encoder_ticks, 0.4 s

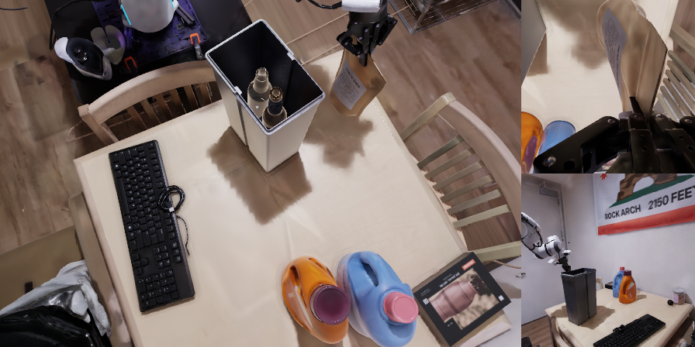R joints 11 13 28 -105 -23 132 49, 571 380 297, 34 3 -94, 0 100 3, 4. Camera 897 -20 1023, -25 11 -96, 42 91 -1
2171,2196,2363,848,1787,3554,2605,4

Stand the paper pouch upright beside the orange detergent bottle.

2181,2308,2341,1032,1761,3472,2547,0
